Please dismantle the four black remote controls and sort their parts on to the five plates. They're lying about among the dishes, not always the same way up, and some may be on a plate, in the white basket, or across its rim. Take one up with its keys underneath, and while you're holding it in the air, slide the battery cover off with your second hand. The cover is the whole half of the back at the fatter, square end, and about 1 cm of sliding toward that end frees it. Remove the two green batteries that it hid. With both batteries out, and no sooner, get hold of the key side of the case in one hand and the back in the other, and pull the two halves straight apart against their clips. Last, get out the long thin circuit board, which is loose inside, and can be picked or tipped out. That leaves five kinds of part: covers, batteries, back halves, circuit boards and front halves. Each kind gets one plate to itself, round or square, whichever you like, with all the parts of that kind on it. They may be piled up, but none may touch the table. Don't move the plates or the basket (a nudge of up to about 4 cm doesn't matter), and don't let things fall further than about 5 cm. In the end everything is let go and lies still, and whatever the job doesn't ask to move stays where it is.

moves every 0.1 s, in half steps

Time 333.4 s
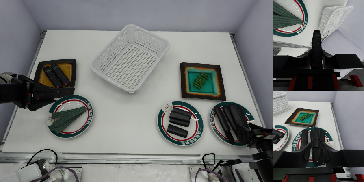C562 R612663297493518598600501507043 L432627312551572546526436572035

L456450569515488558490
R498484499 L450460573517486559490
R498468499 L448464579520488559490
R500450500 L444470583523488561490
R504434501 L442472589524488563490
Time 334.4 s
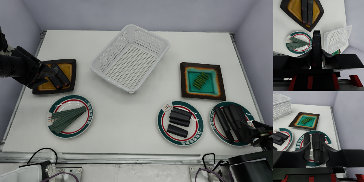C562 R611655297493517598600499508043 L424623330500582557559454566035

R506490499 L440512603530488565490
R507490501 L439528600529488566490
R506494499 L439530600530488565490
L440532603532488566490
L441530604535490566490
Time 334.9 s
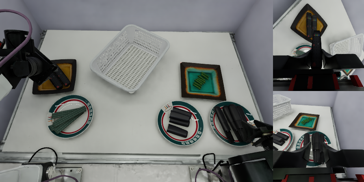C562 R611654297492517598600500508043 L419635340474574562571472564035

L443530605538490565490
L445530602539490564490
L452506587536490551490
L456504585536490548490
L457504583538490548490
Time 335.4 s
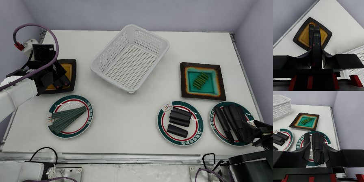C562 R611654297492517598600500508043 L414649349455560567577488562035

L464500571535490540490
L466516565530490539490
L466510565533490536490
L470498560534490532490
L476508550529490528490
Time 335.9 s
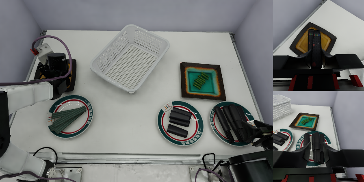C562 R611654297492517598600500508043 L410661356446548569579500562035

L478498544528492522490
L482496542530492521490
L481496534525492517490
L483494528523492513490
L486488524523492510490
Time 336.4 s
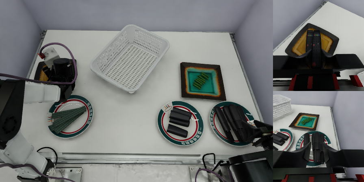C562 R611654297492517598600500508043 L409667359443540572579502561035

L488486521521492509490
L489492517518492506490
L488494516516492505490
L489496514515492507490
L489496514515492507490
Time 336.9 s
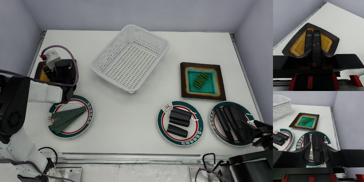C562 R611654297492517598600500508043 L409669360443538572579502562035

L489492514515492507490
L490486513515492507490
L491486511513492506490
L490484510512492504490
L490484510512492504490
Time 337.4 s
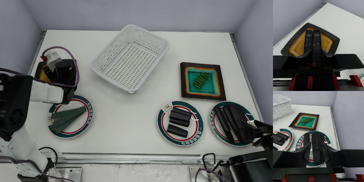C562 R612654297492517598600500508043 L409670360442537572578501562035

L490484510512494504490
L491484511512494504490
L494484511510496503490
L497484510509498502490
L499486507507498501490
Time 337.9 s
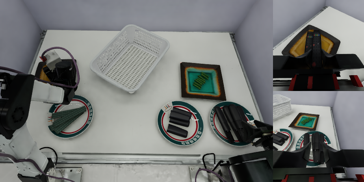C562 R612654297492517598600500508043 L407669361439533572576501565035

L501492506
L502496504
hold
hold
hold
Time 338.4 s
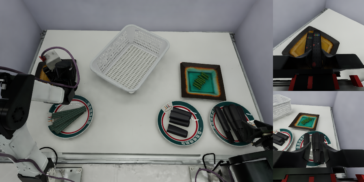C562 R612654297492517598600499508043 L407668361439532572576500565035

R500476500500500500513 L502500501500502500514
R500452500500500500513 L502500501500502500512
R497428500500500500524 L502478501500502500512
R490420500499500502515 L502458501
R483450499498500509511 L502434501
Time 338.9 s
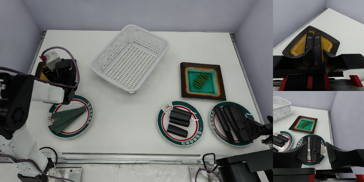C562 R614643297494517598599493508069 L407667361439533572576501565047

R480480497497500513500 L502412501
R480504497498500516500 L502410507
R484506498499500512500 L502424504500502500523
R488504499499500507500 L501446498496502499523
R491504498 L501460496494502501516
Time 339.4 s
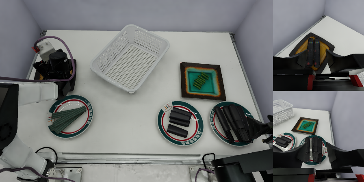C562 R612641297493517598600498508070 L407655362439531572576499565069

R493502499 L501460496
R496502499 L501458498
R496502499 L502458501
L502456501
L502456501
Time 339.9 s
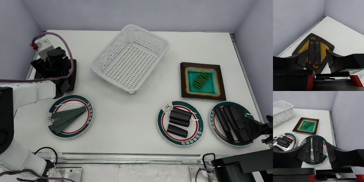C562 R612642297493517598600500508070 L407652361439533572576501565069

L502456501
L503462502
L503466502
L502472501
L502474501
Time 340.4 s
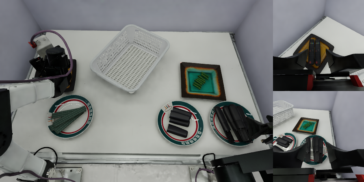C562 R612642297493517598600499508070 L407650361439533572576501565069

L502472504
L502472504
L502472504
L500482503
L502494501
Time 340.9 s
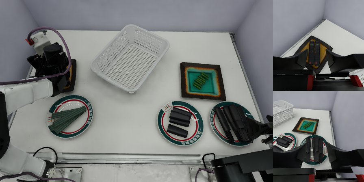C562 R612642297493517598600499508070 L407646362439531573576499565069

L501506498
L500508500
L502506501
L502506501
L500504500
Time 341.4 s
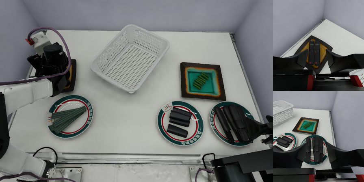C562 R611642297493517598600499508070 L408646362439532573577500564069

L500504500
L500504500
L500504500
L500504500
L500504500
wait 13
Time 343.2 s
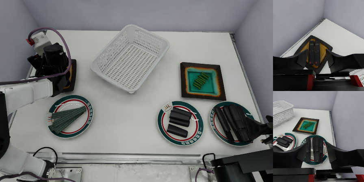C562 R611642297493517598600499508070 L408646362439532573577500564069

hold
hold
hold
hold
hold
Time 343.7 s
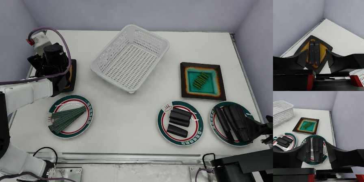C562 R611642297493517598600499508070 L408646362439532573577500564069

done
